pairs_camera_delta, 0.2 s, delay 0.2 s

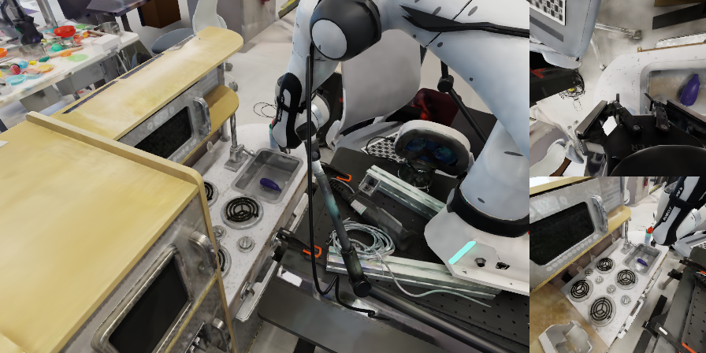R 102 -117 1178, 11 46 88, -50 79 -35, 56. Camera 769, 0 -72 -69

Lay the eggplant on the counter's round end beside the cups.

position x=-74 y=+64 z=-77 rotation rx=-16.5 ry=-4.0 rz=+3.8 grip=+2
